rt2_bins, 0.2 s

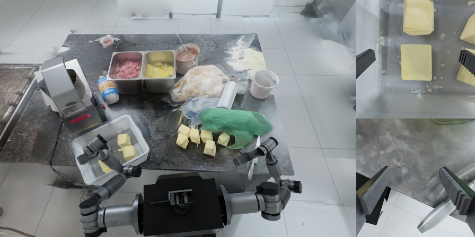R 308 -399 72, 23 7 -97, 31 -95 0, 53. L 382 464 191, 36 20 -91, 48 -88 0, 91. Camera -150 2 1313, 55 -2 -83, -9 -100 -3

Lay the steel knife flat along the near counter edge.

0 120 116 120 130 160 93 111 128 128 128 128 128 128 0
